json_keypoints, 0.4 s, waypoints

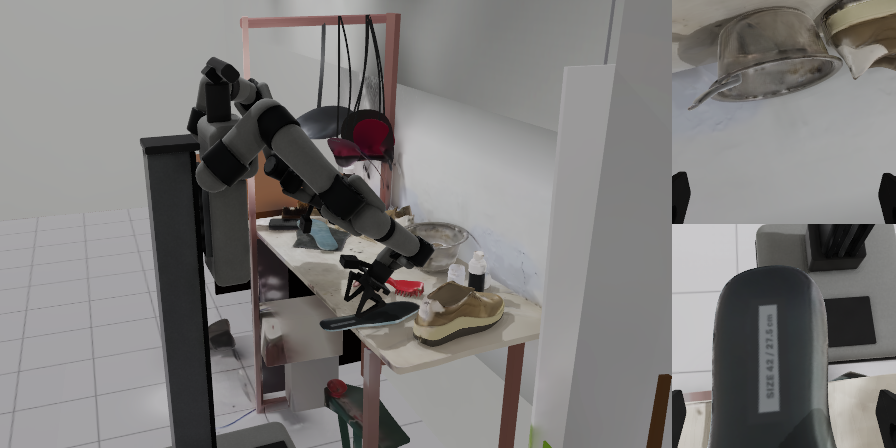R 260 -207 48, -61 7 -79, 8 100 3, 89. L 350 56 208, 84 11 -52, 1 97 22, 89. Camera -363 -1632 837, 35 87 -34, 93 -37 0
{"right": {"points": [333.6, -215.7, 143.0, 255.8, -261.2, 46.9, 264.8, -153.0, 49.8]}, "left": {"points": [248.6, 42.9, 270.8, 350.6, 109.0, 219.9, 349.2, 3.0, 195.8]}}

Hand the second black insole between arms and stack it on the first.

{"right": {"points": [335.5, -215.0, 142.9, 259.5, -264.6, 47.0, 267.7, -155.1, 46.9]}, "left": {"points": [248.6, 42.8, 270.9, 350.5, 109.3, 220.0, 349.2, 2.4, 195.7]}}
